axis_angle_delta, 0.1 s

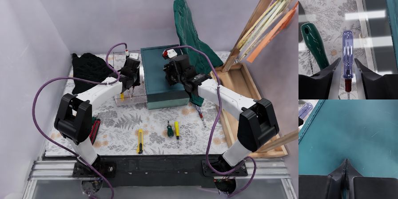R 412 -52 183, 73 44 -52, 53 -85 2, 0. L 439 122 127, 75 -4 -66, -5 -100 0, 21. Camera -129 21 853, 52 2 -85, -1 -100 -3

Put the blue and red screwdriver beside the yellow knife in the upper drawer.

right position: -1.3 -0.5 -2.6; rotation: -0.44 0.90 0.06 5.8
left position: 0.5 -0.3 -1.1; rotation: -0.16 -0.97 0.17 1.1; gripper: 0.0
